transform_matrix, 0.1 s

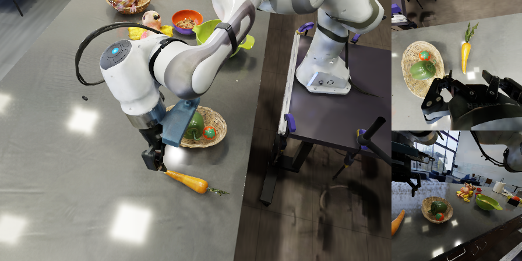R 623 -404 113, 2 27 -96, 100 -9 0, 88. Camera 987 -238 805, -55 -15 -82, -27 96 1
matrix: 0.091 0.996 0.022 0.623 0.958 -0.094 0.270 -0.404 0.271 -0.003 -0.963 0.113; gripper: 0.088

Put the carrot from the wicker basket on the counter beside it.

matrix: 0.097 0.995 0.026 0.629 0.957 -0.101 0.271 -0.401 0.273 -0.001 -0.962 0.133; gripper: 0.087
